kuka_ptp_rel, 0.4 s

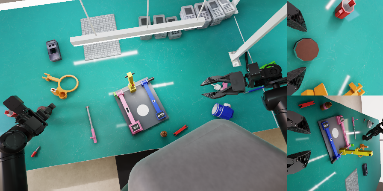R joints 15 -42 -15 -104 -13 5 85, 335 -265 150, 13 84 -53, 99 -16 0, 40. L joints 6 45 12 -94 85 50 48, 418 526 23, 42 28 -86, 53 -85 -2, 82. Camera 168 51 861, 27 -6 -96, -21 -98 0

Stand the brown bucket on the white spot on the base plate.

R: GRIP(39.9)
L: PTP_REL {A1 -2.15, A2 0.04, A3 -2.19, A4 2.90, A5 -1.69, A6 -0.34, A7 -1.63}
L: GRIP(41.8)
